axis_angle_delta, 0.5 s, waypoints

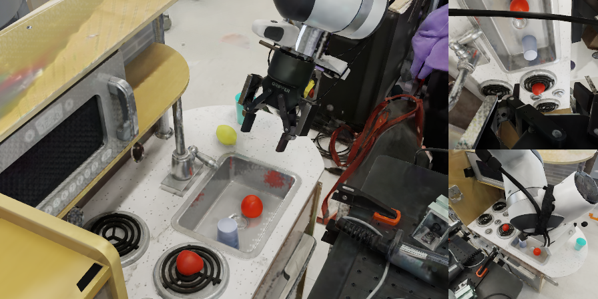R 535 -172 168, 10 48 -87, -98 22 1, 77. Camera 212 517 816, 38 -65 -66, -86 -51 0

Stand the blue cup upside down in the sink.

position: 0.2 0.0 0.1; rotation: 0.96 -0.23 0.14 0.3; gripper: 7.6
